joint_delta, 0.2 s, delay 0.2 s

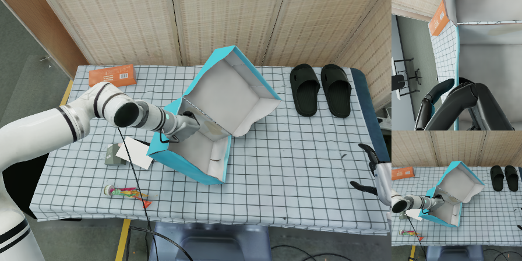R joints 8 -69 -6 -86 -85 103 -9, 325 -423 227, 56 51 -66, 76 0 65, 105, tips -30 65 141, -36 157 141, -34 81 86, -46 80 70, -60 81 56. L joints -93 -52 -16 -84 41 -38 115, 460 128 257, 41 65 -64, -20 -63 -75, 4, tips 24 96 106, 52 105 132, 45 79 82, 56 80 65, 68 77 50. Camera 144 0 879, 40 7 -91, 3 -100 -6

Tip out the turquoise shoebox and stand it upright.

R500500500500500500500501i500500500 L530488481498501526523496t501500501
